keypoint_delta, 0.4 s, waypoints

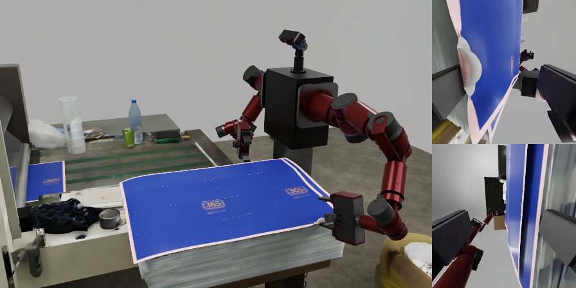R 136 641 1667, 11 12 -99, -4 99 12, 78. L 362 680 1205, -49 26 83, -9 -96 25, 78. Camera 911, 0 34 94, 100 0 0

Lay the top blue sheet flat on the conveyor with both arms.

R500512503500503501500494499 L501500501498495499500504499
